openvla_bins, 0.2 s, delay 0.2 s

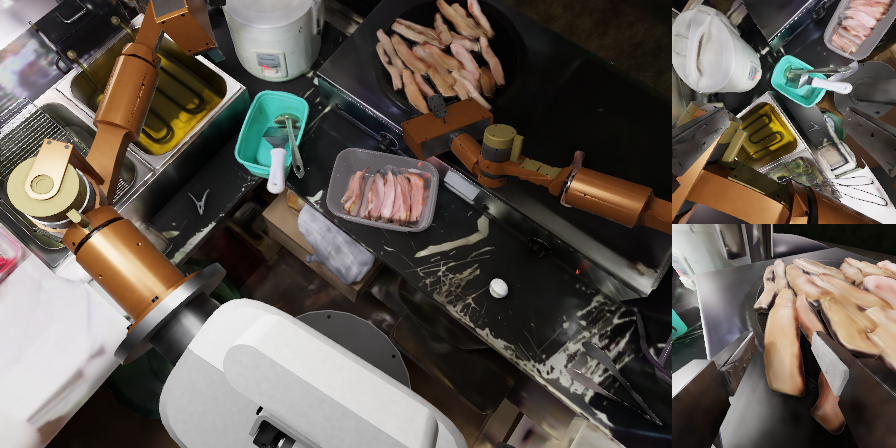R 191 -260 959, -27 -63 73, 93 -35 5, 42. L -199 -308 697, 15 12 98, 27 95 -16, 84. Camera 980, 0 -33 -95

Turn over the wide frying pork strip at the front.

127 129 132 128 129 128 110 128 128 128 128 128 128 254
